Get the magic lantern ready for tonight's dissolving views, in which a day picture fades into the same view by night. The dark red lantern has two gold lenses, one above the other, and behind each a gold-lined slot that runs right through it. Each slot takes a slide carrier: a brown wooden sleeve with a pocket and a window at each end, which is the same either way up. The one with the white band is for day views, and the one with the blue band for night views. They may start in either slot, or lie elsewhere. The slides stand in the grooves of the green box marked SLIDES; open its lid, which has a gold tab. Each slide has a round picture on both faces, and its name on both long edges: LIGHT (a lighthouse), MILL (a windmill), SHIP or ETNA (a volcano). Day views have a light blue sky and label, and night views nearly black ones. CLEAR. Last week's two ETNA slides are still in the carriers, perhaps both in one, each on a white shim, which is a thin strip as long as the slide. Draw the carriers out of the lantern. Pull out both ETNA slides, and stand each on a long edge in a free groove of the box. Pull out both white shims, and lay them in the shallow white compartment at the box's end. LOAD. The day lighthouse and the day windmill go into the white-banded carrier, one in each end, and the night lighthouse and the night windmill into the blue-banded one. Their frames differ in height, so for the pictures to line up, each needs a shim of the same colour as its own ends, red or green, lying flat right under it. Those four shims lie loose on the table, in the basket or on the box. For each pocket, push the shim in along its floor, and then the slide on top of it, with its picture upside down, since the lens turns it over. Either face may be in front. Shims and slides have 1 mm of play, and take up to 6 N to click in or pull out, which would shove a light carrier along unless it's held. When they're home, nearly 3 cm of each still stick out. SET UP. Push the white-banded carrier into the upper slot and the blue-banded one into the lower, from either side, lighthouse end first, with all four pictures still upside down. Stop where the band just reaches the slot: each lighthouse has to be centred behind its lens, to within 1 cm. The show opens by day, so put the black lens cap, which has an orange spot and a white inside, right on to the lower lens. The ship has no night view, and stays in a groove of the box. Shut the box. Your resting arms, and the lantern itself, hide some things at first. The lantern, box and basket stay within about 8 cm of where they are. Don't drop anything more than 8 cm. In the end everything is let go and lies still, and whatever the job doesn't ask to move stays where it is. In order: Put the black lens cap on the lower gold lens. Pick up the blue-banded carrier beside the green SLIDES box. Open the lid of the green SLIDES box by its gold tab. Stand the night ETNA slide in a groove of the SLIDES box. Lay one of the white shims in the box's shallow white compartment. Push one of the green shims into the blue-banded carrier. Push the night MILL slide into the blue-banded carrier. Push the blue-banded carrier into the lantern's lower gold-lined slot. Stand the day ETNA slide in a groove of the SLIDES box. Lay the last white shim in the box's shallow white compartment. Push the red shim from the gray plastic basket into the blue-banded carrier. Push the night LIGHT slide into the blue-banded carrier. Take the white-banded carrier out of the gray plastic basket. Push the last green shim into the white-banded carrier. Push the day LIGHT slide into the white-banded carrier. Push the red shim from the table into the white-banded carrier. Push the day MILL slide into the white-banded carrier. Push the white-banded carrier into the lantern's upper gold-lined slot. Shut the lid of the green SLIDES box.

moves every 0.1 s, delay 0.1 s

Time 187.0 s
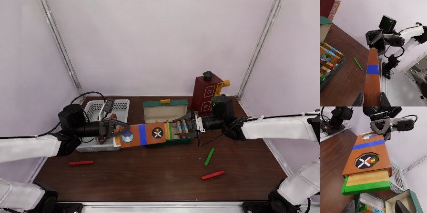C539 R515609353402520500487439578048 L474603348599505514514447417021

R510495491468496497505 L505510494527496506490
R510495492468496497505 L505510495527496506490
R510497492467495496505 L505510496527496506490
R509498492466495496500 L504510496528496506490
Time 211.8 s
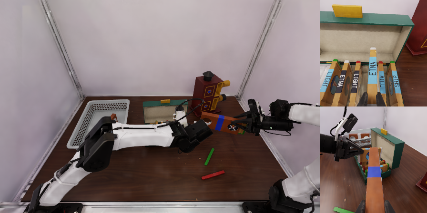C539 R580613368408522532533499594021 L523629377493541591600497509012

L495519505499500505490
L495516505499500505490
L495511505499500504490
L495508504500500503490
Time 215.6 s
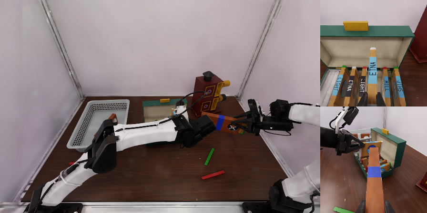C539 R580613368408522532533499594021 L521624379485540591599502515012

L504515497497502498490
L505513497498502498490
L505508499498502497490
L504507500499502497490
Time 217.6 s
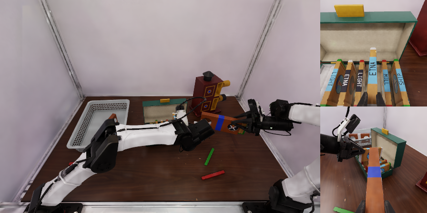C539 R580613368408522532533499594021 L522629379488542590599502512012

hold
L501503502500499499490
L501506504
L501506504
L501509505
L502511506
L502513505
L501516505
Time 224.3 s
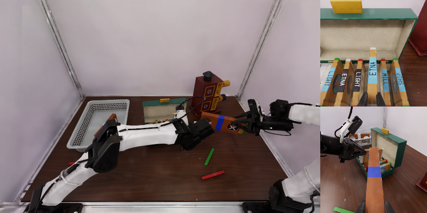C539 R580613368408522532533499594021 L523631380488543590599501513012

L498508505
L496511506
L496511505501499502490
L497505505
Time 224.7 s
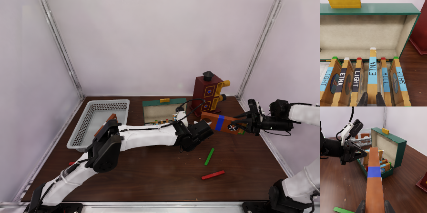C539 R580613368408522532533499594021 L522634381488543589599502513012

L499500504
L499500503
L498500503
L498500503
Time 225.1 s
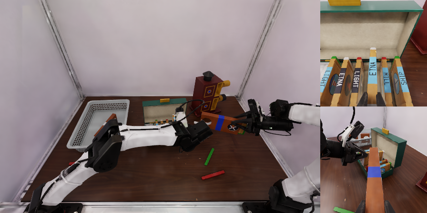C539 R580613368408522532533499594021 L522634381488543590599502512012

L498500503
L498503504
L500506504501499500490
L500506504
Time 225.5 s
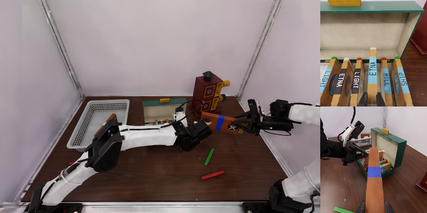C539 R580613368408522532533499594021 L522634382488542590599501513012

L500510503
L500513502
L500515501
L500515503
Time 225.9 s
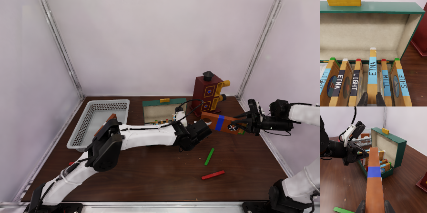C539 R580613368408522532533499594021 L522635382488542590599500513012

L500515505501499501490
L500515506504499501490
L500515506506499501490
L500516503509499502490
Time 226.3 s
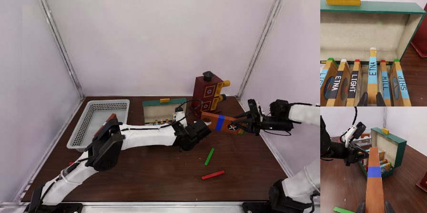C539 R580613368408522532533499594021 L522636384488539591599498514012

L502515499510499502490
L502513499507499502490
L501513498504500502490
L501514498503500502490
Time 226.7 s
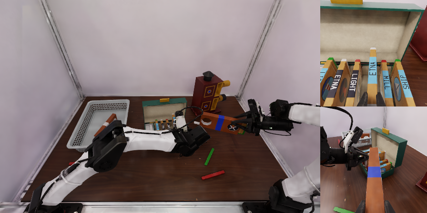C539 R580613368408522532533499594021 L522638384487531594599498514012

L500516497504500502490
L500515498503500502490
L500517498502501503490
L500518498500501504490
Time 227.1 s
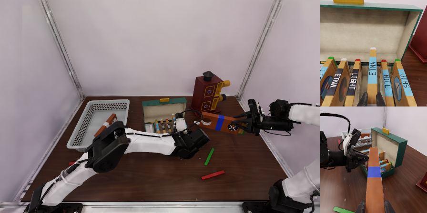C539 R580613368408522532533499594021 L522639383486527595599497515012

L500520497500501504490
L500520498499501504490
L499523497499501504490
L499526497498501505490
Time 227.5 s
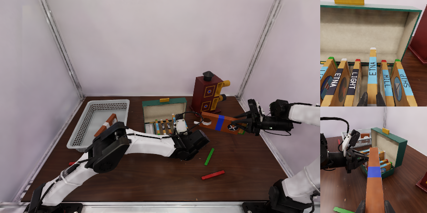C539 R580613368408522532533499594021 L522639383486524596599497515012

L499528496497501505490
L499530495496502506490
L499530495496502506490
L499530495496502506490
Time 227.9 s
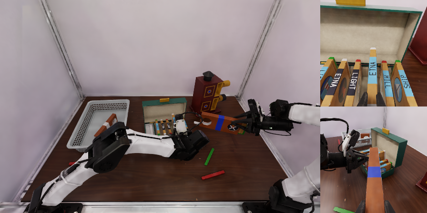C539 R580613368408522532533499594021 L522639383486523596599495516012

L499530495496502507490
L499530495496502507490
L500528496495503506490
L500527496494503506490
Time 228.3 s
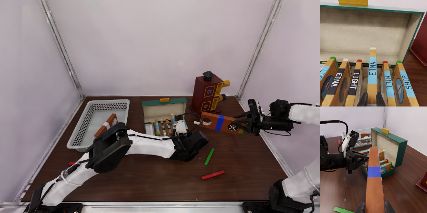C539 R580613368408522532533499594021 L522639383484521596598495518012

L500525496494504506490
L500500500500500500490
hold
hold
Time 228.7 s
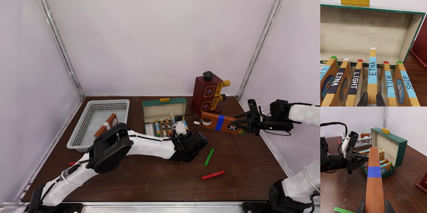C539 R580613368408522532533499594021 L521639383484520597598494518012

hold
L498498499497501503490
L496494498496501505490
L497484494492501503490
L498475490487502502490
L498464485482502502490
L498454481480501501490
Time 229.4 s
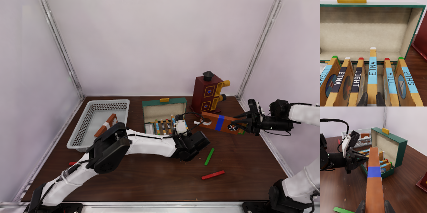C539 R580613368408522532533499594021 L521639382484530594599503516012

L500447484485500499490
L502448487490500496490
L501465492497499496490
L502478498501499494490
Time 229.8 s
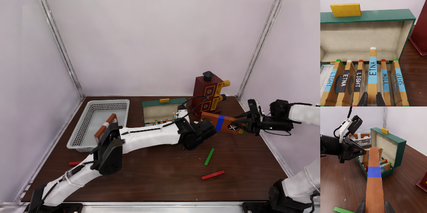C539 R580613368408522532533499594021 L523629379485544588599506514012

L500486502504498494490
L501486505505498493490
L502481507506498491490
L505474507507498489490
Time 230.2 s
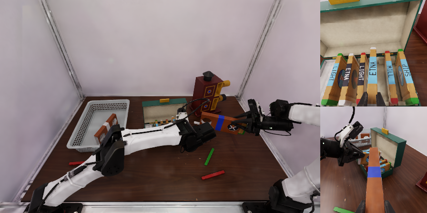C539 R580613368408522532533499594021 L521635378483547587598513513012

L505473507508498489490
L505469508508498489490
L503470509508498490490
L504466510509498489490
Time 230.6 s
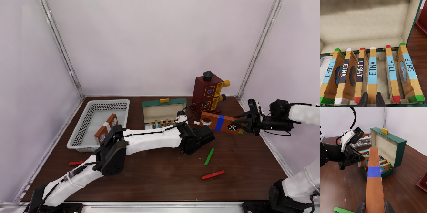C539 R580613368408522532533499594021 L521639378482547586598514513012

L504465509508498489490
L504465508507498489490
L503465507506498490490
L503465507506498490490
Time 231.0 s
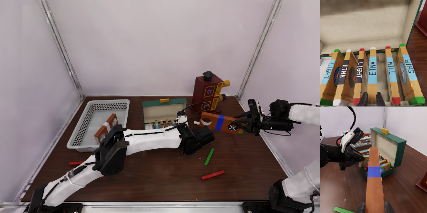C539 R580613368408522532533499594021 L521639378482546587598513513012

L503465507506498490490
L503465507506498490490
L503466507506498490490
L503468505506499491490
L503473503505499493490
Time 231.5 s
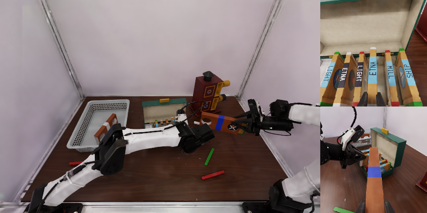C539 R580613368408522532533499594021 L522635380484545588599507514012

L502483501504499496490
L500497500
L499507500501499503490
L499509499500500504490
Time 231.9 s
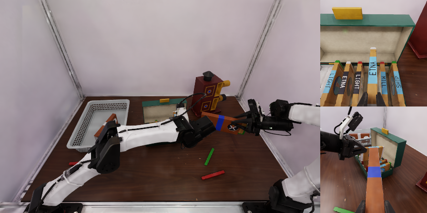C539 R580613368408522532533499594021 L523628380487543589599501515012

L499510499500500504490
L499511499499500503490
L499511499499500503490
L499511499499500503490
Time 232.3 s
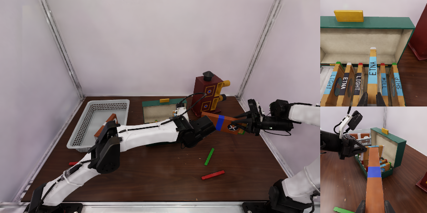C539 R580613368408522532533499594021 L522627380486542590599501515012

L499511498499500503490
L500510498499500503490
L500508498
L500504499
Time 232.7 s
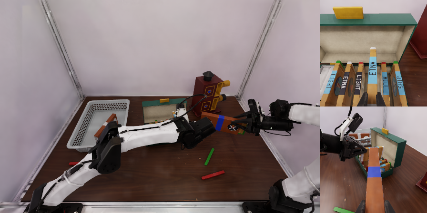C539 R580613368408522532533499594021 L522630380485543589599504515012

hold
L501495500
L501494500
L501495500
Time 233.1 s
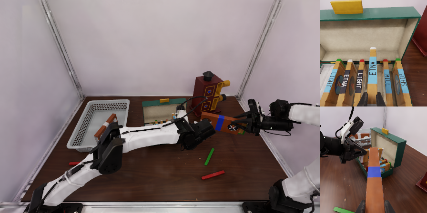C539 R580613368408522532533499594021 L522631380484543589599505515012

L501496501
L502498502501500496490
L504501504502501495490
L504502504502501495490
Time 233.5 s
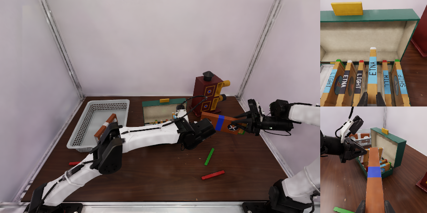C539 R580613368408522532533499594021 L522631381485542589599503515012

L501502503501501496490
L500496503501501497490
L497495503
L496493502
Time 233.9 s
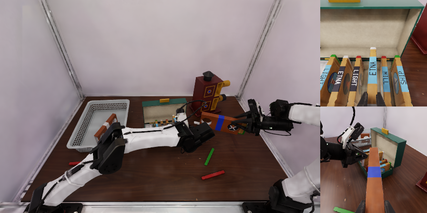C539 R580613368408522532533499594021 L523636381485542589599502515012

L497489502
L498484503
L499481503501501497490
L498482503
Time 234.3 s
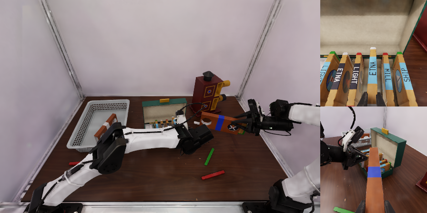C539 R580613368408522532533499594021 L522638381485542589599502515012

L498482503
L498484503
L500492504
L501504504500501499490
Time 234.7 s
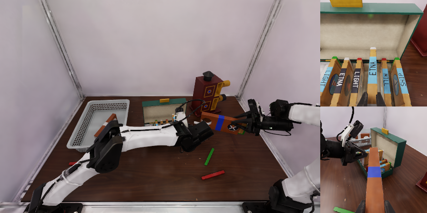C539 R580613368408522532533499594021 L522632381487541590599499515012

L501512503
L501517501
L502515501
L503513501
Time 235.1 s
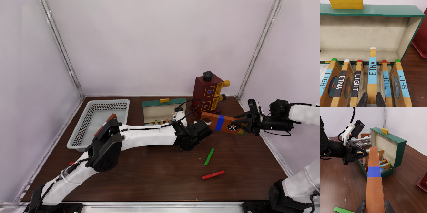C539 R580613368408522532533499594021 L522634382487541590599500514012

L502513502
L502514504
L502514505502500500490
L502514505504499500490
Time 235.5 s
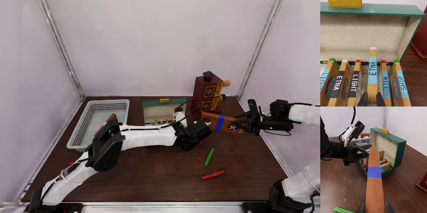C539 R580613368408522532533499594021 L522634383488540591599498514012

L502516502507499501490
L502514499510499501490
L502512498508499501490
L502513498506499502490
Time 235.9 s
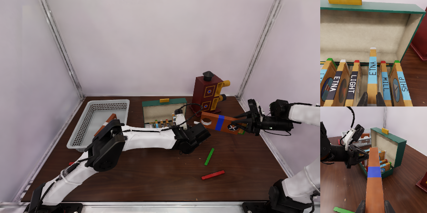C539 R580613368408522532533499594021 L522637383487533593599497515012

L502513498505499502490
L501516497505499503490
L500518496504500503490
L501519495503500503490
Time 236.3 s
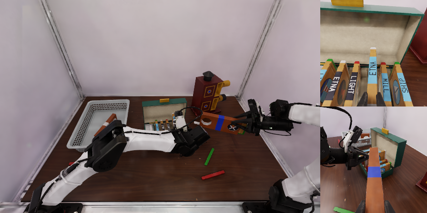C539 R580613368408522532533499594021 L522638384486529595599496515012

L502519495502500503490
L503520494501501503490
L503520494501501503490
L502523494500501504490
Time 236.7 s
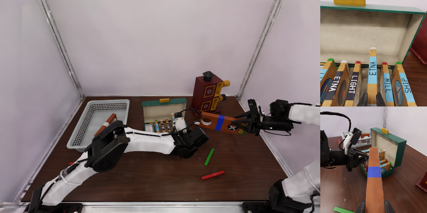C539 R580613368408522532533499594021 L522638384486526595599496516012

L502525494499501505490
L501527493498501505490
L501529493498501505490
L501528494498501505490
L500528494498501505490
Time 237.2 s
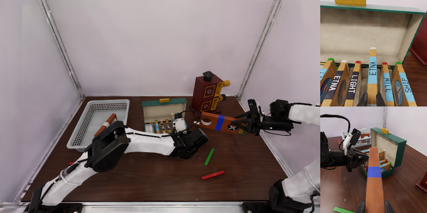C539 R580613368408522532533499594021 L522638384486526596599495516012

L500528495498501505490
L500528494498501505490
L501528494498501506490
L500527495497501506490
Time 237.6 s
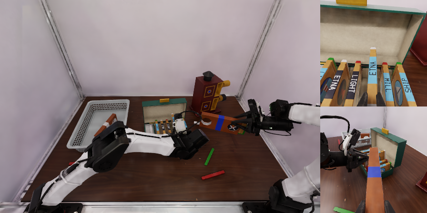C539 R580613368408522532533499594021 L522639384486525596598494516012

L500526496497501506490
L499525496496502506490
L500523497495502506490
L500522498494503506490
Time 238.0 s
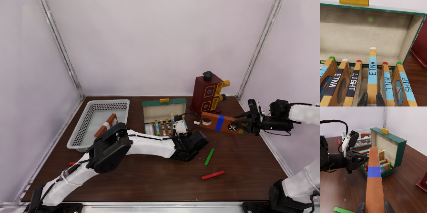C539 R580613368408522532533499594021 L522639383484522596598493518012

L500521498494503506490
L500521498493503506490
L500521498493504506490
L498516497492503507490
L496511496491504509490
L495502493489504509490
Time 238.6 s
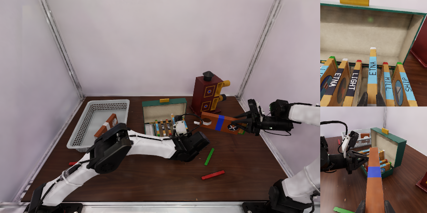C539 R580613368408522532533499594021 L522639383483521596598494518012

L494493491487503508490
L495481487484503505490
L496471485482503502490
L496461484483502500490
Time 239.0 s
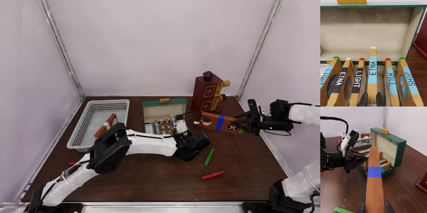C539 R580613368408522532533499594021 L521638381483530594598505517012

L496452483485501498490
L501448486491500494490
L505452490495500491490
L505474496498500492490
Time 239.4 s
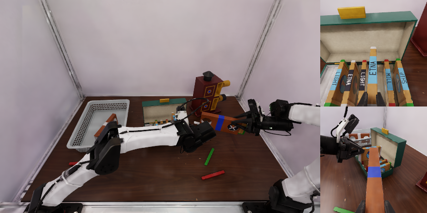C539 R580613368408522532533499594021 L522625377485540590599504515012

L506491501500500493490
L503500504500500494490
L502502505501499494490
L502501506501499494490
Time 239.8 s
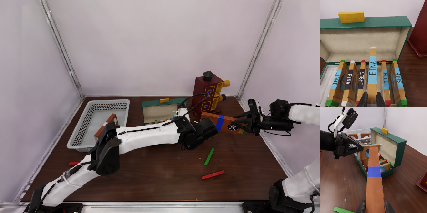C539 R580613368408522532533499594021 L522628377485543589599506514012

L503494505502499493490
L503492506502499493490
L501494507502499494490
L501494508502499494490
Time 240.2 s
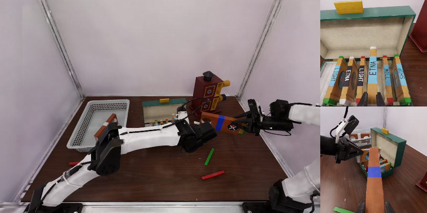C539 R580613368408522532533499594021 L522631377485543589599506514012

L501492507502499494490
L501486508502499494490
L502483508502499493490
L501483508502499493490
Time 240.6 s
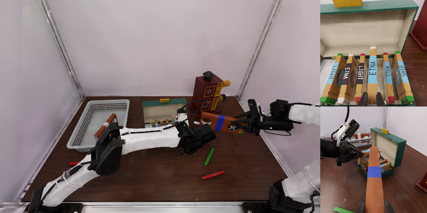C539 R580613368408522532533499594021 L522633377485543589599507513012

L501483508503499494490
L501483507503499494490
L501483506502499494490
L501484504502499495490
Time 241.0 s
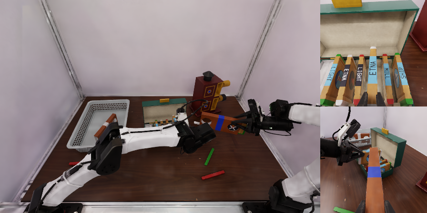C539 R580613368408522532533499594021 L522633378485543589599505514012

L501485502502500496490
L501486500502500496490
L501486499501500497490
L500488499
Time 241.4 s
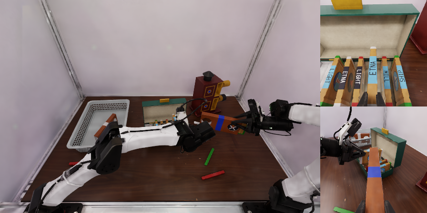C539 R580613368408522532533499594021 L522631379486543589599502514012

L500491499
L500494499
L500496499
L500497499
